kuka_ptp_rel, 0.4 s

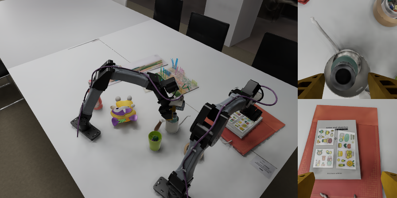R joints -8 112 98 -35 4 5, 520 -393 196, 64 -16 -75, -25 -97 0, 83. L joints -46 119 97 -42 12 22, 322 -74 116, 15 -46 -88, -94 -33 1, 52. Camera -357 -445 956, 57 45 -69, 62 -78 0

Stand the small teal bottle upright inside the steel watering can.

R: GRIP(83.0)
L: PTP_REL {A1 0.14, A2 -0.92, A3 1.07, A4 -2.02, A5 0.06, A6 0.12}
L: GRIP(51.9)
